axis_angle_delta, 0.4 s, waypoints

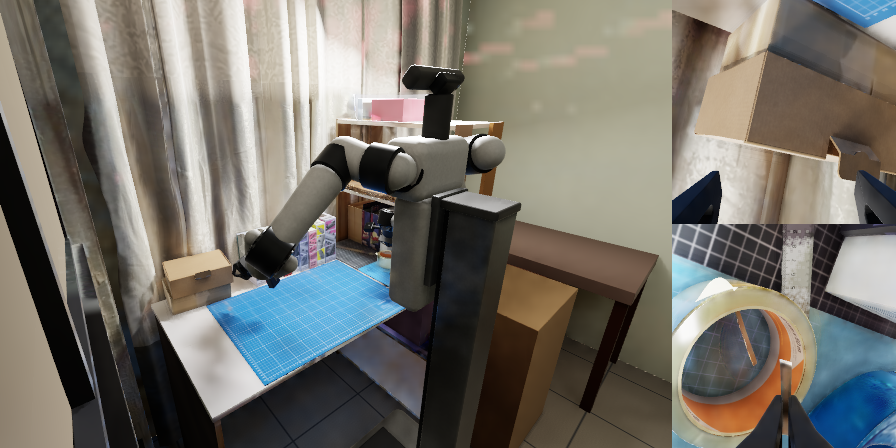R 403 -374 101, 33 -41 -85, 32 -80 51, 2. L 516 260 160, 79 24 -57, -42 88 -21, 61. Camera -440 664 679, 71 -62 -34, -66 -76 0

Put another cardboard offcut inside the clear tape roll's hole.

right position: 0.3 -0.4 -0.8; rotation: -0.25 0.78 0.57 6.0; gripper: 0.0
left gripper: 6.1
